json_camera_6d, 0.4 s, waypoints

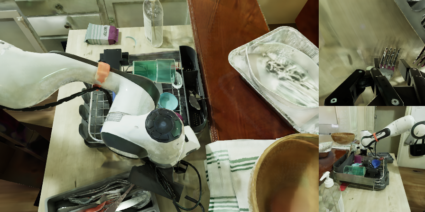R 16 194 728, 2 47 88, -93 -32 19, 37. Camera 752, 0 -46 -89
{"arm": {"position": [0.016, 0.194, 0.728], "rotation": [-0.373, 0.825, -0.425, -0.927, -0.321, 0.191], "gripper": 0.037}}

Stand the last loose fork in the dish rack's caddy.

{"arm": {"position": [0.016, 0.199, 0.732], "rotation": [-0.365, 0.815, -0.449, -0.931, -0.311, 0.193], "gripper": 0.037}}
